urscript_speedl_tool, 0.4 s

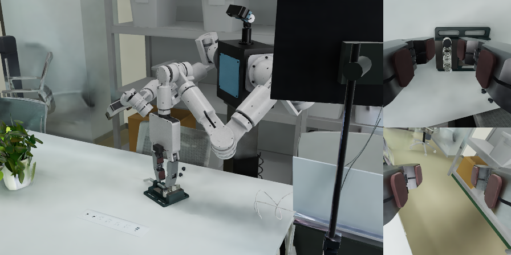R -407 708 2192, -28 46 84, 85 -30 44, 101. L -108 789 1519, 0 100 0, -61 0 79, 52. Camera 885, 0 34 94, 100 0 0

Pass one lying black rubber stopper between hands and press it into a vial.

speedl(in_tool([0.034, -0.143, -0.165, 0.66, -0.36, 0.64]), a=5) # right
rq_move(0) # right
speedl(in_tool([0.000, 0.000, 0.000, 0.00, 0.00, 0.00]), a=5) # left
rq_move(126) # left
